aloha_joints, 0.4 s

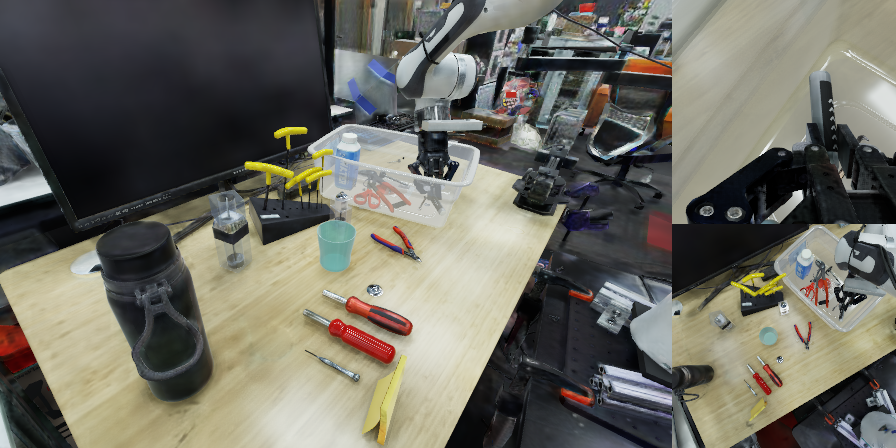R joints -8 39 -21 -101 24 106 4, 479 -204 42, -36 36 -86, 73 68 -2, 17. Camera 293 569 434, 44 -71 -55, -83 -55 5
[-0.148, 0.680, -0.369, -1.762, 0.412, 1.855, 0.073, 0.19]

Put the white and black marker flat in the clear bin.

[-0.154, 0.705, -0.366, -1.741, 0.440, 1.865, 0.051, 0.00]
